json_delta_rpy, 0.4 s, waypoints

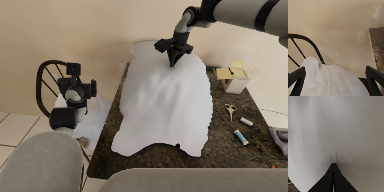R 585 -59 223, -11 13 -99, 80 60 -1, 0. L 537 327 172, 96 13 -23, 9 -98 -17, 89. Base. Camera 65 62 560, 70 0 -71, 0 -100 0

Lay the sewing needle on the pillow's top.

{"right": {"position": {"x": 1.1, "y": 4.4, "z": 1.9}, "rotation": {"roll": 0.3, "pitch": -0.5, "yaw": 0.3}}, "left": {"position": {"x": 0.1, "y": 0.0, "z": -0.2}}, "base": {"forward": -0.1, "left": -0.1, "turn_left": 0.0}}
